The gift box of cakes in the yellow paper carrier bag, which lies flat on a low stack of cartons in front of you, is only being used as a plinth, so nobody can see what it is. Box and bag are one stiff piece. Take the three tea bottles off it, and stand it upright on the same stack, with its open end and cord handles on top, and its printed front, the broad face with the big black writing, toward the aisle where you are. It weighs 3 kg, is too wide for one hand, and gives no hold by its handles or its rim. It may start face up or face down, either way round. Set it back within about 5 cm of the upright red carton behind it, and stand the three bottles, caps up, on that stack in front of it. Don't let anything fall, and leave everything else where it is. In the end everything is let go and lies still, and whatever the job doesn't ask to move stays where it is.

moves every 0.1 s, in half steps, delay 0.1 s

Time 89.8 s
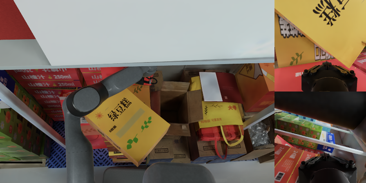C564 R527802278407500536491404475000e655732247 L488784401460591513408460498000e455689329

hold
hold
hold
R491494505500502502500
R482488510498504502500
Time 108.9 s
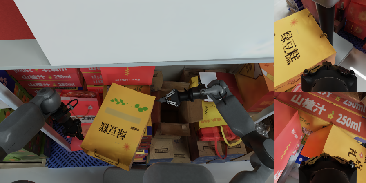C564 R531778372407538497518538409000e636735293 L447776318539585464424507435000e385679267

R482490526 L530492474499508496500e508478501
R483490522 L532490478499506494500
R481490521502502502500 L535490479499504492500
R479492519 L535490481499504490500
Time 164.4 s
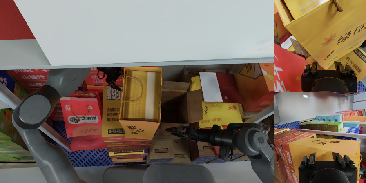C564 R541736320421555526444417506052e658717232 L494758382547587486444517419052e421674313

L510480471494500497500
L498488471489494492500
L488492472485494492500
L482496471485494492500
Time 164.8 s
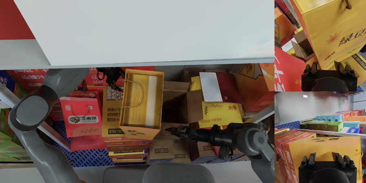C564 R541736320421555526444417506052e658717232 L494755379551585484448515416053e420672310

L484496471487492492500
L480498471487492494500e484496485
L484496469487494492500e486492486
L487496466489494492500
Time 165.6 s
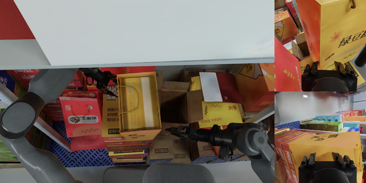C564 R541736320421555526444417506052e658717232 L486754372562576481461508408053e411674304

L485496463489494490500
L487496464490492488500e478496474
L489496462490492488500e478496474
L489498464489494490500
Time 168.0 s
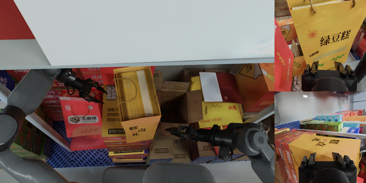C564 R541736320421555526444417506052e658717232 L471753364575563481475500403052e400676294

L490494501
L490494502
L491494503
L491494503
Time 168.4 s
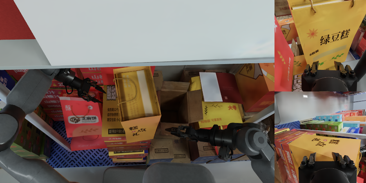C564 R541736320421555526444417506052e658717232 L469753365575563481475500403052e401676294

L490494501
L490494501
L491494503e506488501
L496496501e508488501
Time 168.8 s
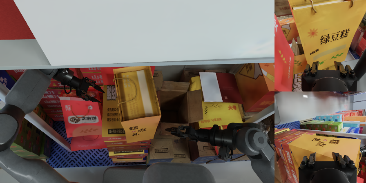C564 R541736320421555526444417506052e658717232 L467752365575563481475500403052e401675294

hold
hold
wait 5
L511516524507508507500e522504528
L548556572521528519500e572514586
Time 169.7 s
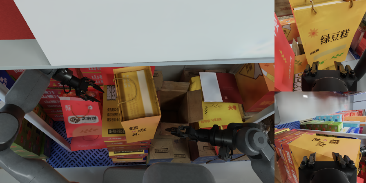C564 R541736320421555526444417506052e658717232 L467752366574564481474501403052e404675297

L599588606531544525500e618536629
L605580584524538516500e607544607
L555540541512516504500e549528548
L504512515
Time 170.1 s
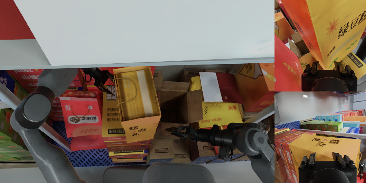C564 R541736320421555526444417506052e658717232 L483766380560576476451512414052e420679314

L495500505
hold
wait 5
L509498495
L518494489
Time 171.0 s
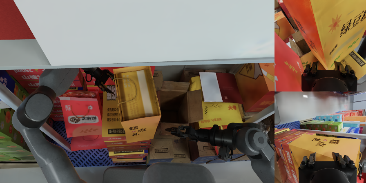C564 R541736320421555526444417506052e658717232 L483766382560576477451513414052e420680314

L523490483
L519488483
L512486486
L510482489
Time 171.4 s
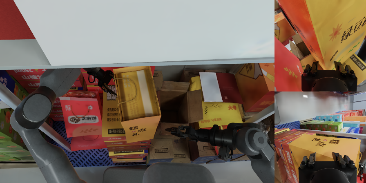C564 R541736320421555526444417506052e658717232 L487764379560576477451513414052e420678313

L507480493
L509480493
L510478487
L513476482
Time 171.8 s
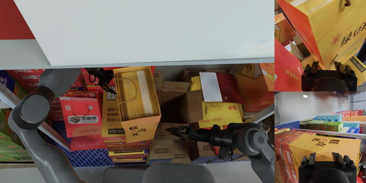C564 R541736320421555526444417506052e658717232 L488761379560577478452513413052e420675312

L515476478
L518476474496502497500
L512480473494500497500e502476488
L506484471492498497500e498478486
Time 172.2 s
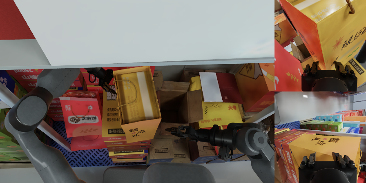C564 R541736320421555526444417506052e658717232 L489757377561576478453512412053e418673310

L496490471492496497500
L490494470492494497500
L484498471490494497500
L484500469490496497500
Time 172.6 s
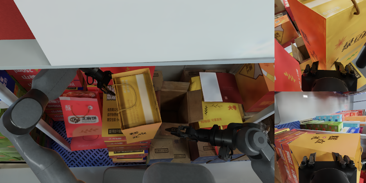C564 R541736320421555526444417506052e658717232 L487755373564574479458510410053e416671307

L485498467490496497500
L485498465490494497500e485490482
L489498464489494494500e485492480
L489500464489494492500
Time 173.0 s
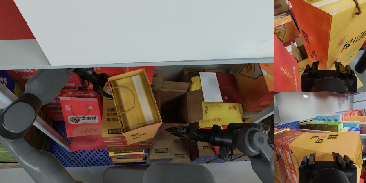C564 R541736320421555526444417506052e658717232 L484754370568571480464508407053e411670303

L485502465489494492500
L485502463489494494500
L487502464489494494500
L489502462489494492500
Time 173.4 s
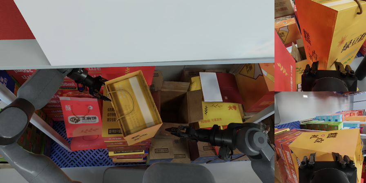C564 R541736320421555526444417506052e658717232 L481753366573566481471505404053e407671298

L486506470491496495500
L483508477492498497500
L482510487
L479510491e505498505
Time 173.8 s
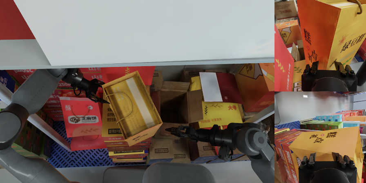C564 R541736320421555526444417506052e658717232 L478753363576562482475502403053e403673295

L489510494e509494505
L488508496
L488504496
L488506496
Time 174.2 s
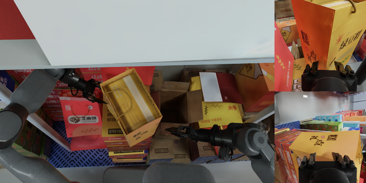C564 R541736320421555526444417506052e658717232 L474754364576562482475502403053e403672296

L489504494
L489502492
L489502492
L491502493
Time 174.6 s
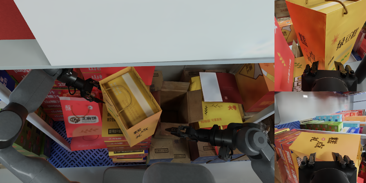C564 R541736320421555526444417506052e658717232 L472754365576562482475502403053e403673296

L491500493
L495502493
L495502495e508492503
L494500497e508490503
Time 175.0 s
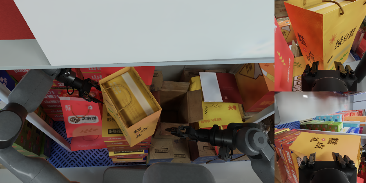C564 R541736320421555526444417506052e658717232 L470754365577561481475501403053e403673296

L490500499
L492496501
L492496501
L492496501
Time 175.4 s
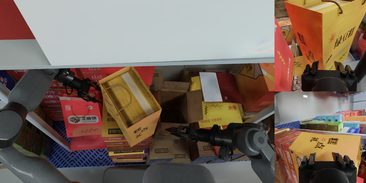C564 R541736320421555526444417506052e658717232 L469754365576562480474501403052e404673296

L492496501
L491496503
L492496501
L492498501
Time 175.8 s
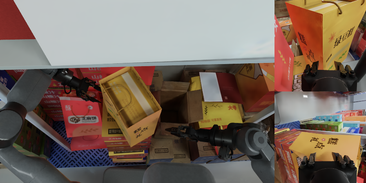C564 R541736320421555526444417506052e658717232 L467753365576562480474501403052e404673296

L492498501
L496500499
Le506494503
Le506492503
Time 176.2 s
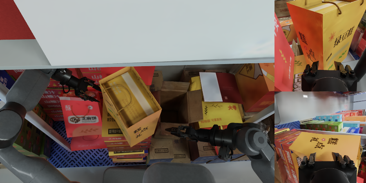C564 R541736320421555526444417506052e658717232 L466753365576561480474501403052e404673296

hold
hold
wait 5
L472478512510490498500e476500470
L425438531528474488500e432508411
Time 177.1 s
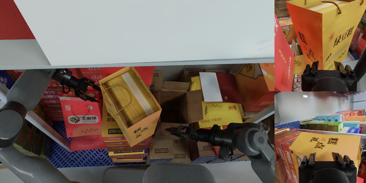C564 R541736320421555526444417506052e658717232 L465752366577562483476503403052e401672293

L410428533533470485500e423518395
L451462515518484490500e458514441
L494490499
hold
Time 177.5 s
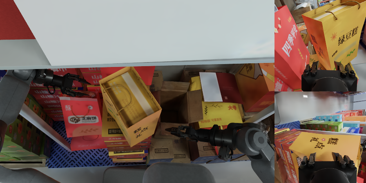C564 R541736320421555526444417506052e658717232 L453743370582558502490518402052e393674282

hold
hold
R496502501493504503500e500498502
R487504504478512513500e501492506
R480512509456520524500e502488510
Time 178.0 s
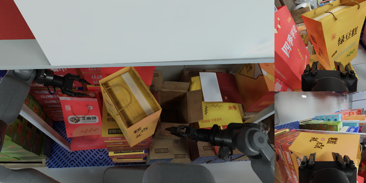C564 R540736320420554526448416514052e658716233 L454743370582558502490518402052e393674282

R481522517439530531500e502484514
R486538524429536532500e502482514
R492554523425538527500e502482516
R499564520428534522500e502484516
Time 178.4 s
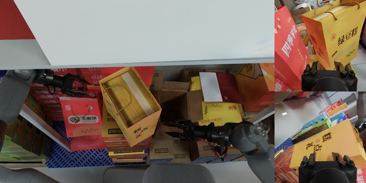C564 R537741325414546523477426563052e658714235 L454743370582558502490518402052e393674282

R500560512441528515500e502488514
R503546507463518507500e501494510
R500522498486506502500e499498504
R500506500
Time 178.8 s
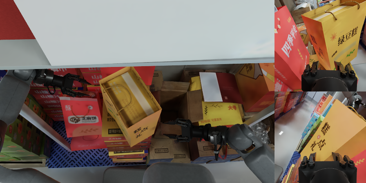C564 R537750327414546522491445583052e658712237 L454743370582558502490518402052e393674282

hold
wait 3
R497504504496500499500e500494512
R494512515484504498500e500478538
R487524530469510491500e499458573
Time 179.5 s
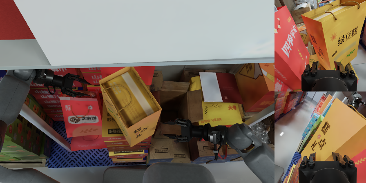C564 R537751328415548520493450586052e658709242 L454743370582558502490518402052e393674282

R483536536456512485500e491438602
R479544533451512478500e480424620
R480550527447514474500e467418625
R481550517450514470500e456416619
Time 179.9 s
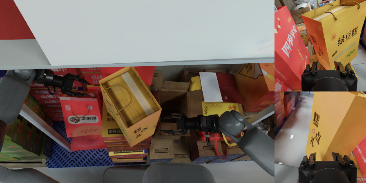C564 R534759335423563510500484599052e655698260 L454743370582558502490518402052e393674282

R486542510456512469500e450422604
R490530502467508475500e454438580
R492518499480504483500e466460550
R496510497493500493500e485482522
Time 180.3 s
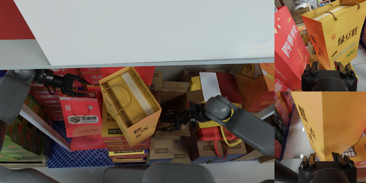C564 R532766336435576498507508599052e648686275 L454743370582558502490518402052e393674282

hold
hold
hold
hold
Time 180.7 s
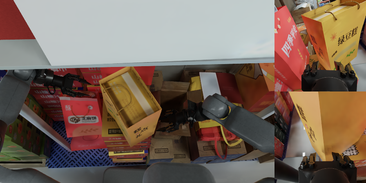C564 R532766336436576497507509599052e646684278 L454743370582558502490518402052e393674282

R489496504
R479492507
R481494503
R484494502e484474514
R481492503e482470513
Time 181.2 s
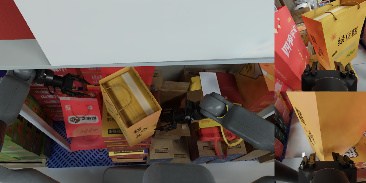C564 R528765336435576497507509599052e645682280 L454743370582558502490518402052e393674282

R489494504
R491490503
R490482501
R486476500e485470504
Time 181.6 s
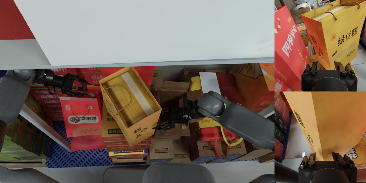C564 R527764337436577498507509599052e642678281 L454743370582558502490518402052e393674282

R484472500e484466502
R483472504
R483470508
R480468509
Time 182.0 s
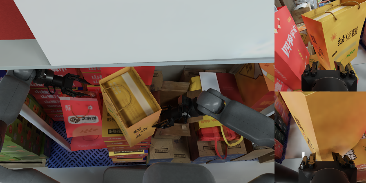C564 R526761338437578498507509599052e640674282 L454743370582558502490518402052e393674282

R478460515e476466509
R480464515e481470505
R486474514
R492484511
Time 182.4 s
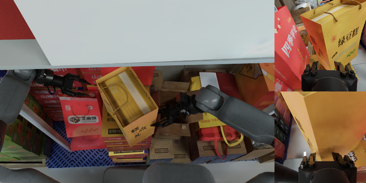C564 R524758339437578496506510599053e637670283 L454743370582558502490518402052e393674282

R490484511
R490482511
R490482511
R490482511
R490482511
R490482511
R488482510
R488482510
R490482511
R490482511
R487476516504498503500
R486470524
R491470533504494503500
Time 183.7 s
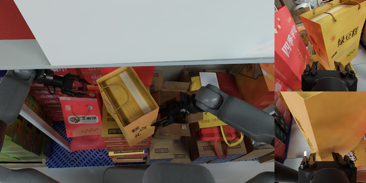C564 R525758340438578495506511599053e636669284 L454743370582558502490518402052e393674282

R496472540504492503500e473478518
R493478531504494503500e478478513
R496480530504496501500
R499482534502494500500
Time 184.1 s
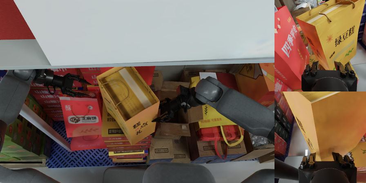C564 R525756343439579492501511599054e633667286 L454743370582558502490518402052e393674282

R498484530
R497484532504496503500
R499484536506492503500
R499484534506496503500
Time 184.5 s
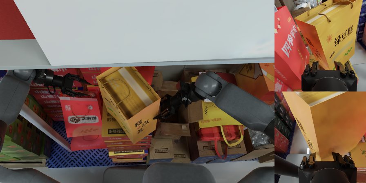C564 R527755347440579488495512599054e629666290 L454743370582558502490518402052e393674282

R495484536506496503500
R492484537505492505500
R491484533505496505500
R491484533505496505500
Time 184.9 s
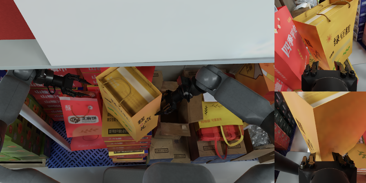C564 R528754352441579486491511599054e627666293 L454743370582558502490518402052e393674282

R490484537505492505500
R491484533505494505500
R491484533505496505500
R491484533505492507500
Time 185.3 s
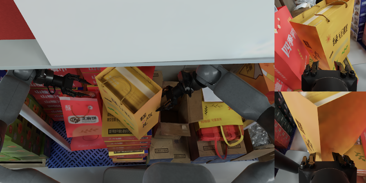C564 R529754355441579484487510599054e625667295 L454743370582558502490518402052e393674282

R489484531505494505500
R487484532505496505500
R485482532507492507500
R486484528507496507500
